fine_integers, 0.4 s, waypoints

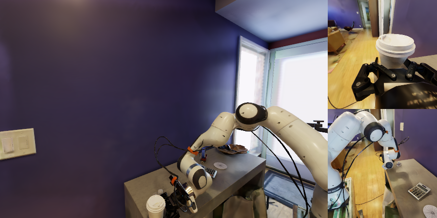R 569 375 43, 35 89 -31, 93 -37 0, 88. Camera 135 740 636, 70 -71 -13, -71 -70 -1
56891,37473,4264,-17497,-11896,-12644,8755

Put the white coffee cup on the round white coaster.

56910,37356,4330,-17514,-11865,-12621,7512
